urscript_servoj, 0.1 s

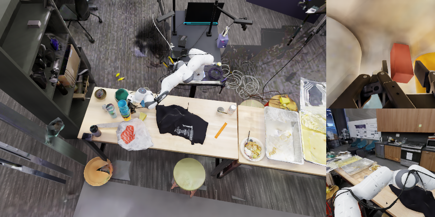R joints -28 63 -38 -73 46 153 -12, 470 -708 46, 17 -45 -88, 91 41 -4, 45. Camera 1412 -373 1897, -47 0 -88, 0 100 0
servoj([-0.4835, 1.0913, -0.6689, -1.2813, 0.8014, 2.6682, -0.2029])
rq_move(124)

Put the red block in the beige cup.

servoj([-0.4838, 1.0931, -0.6692, -1.2783, 0.8013, 2.6672, -0.2013])
rq_move(241)
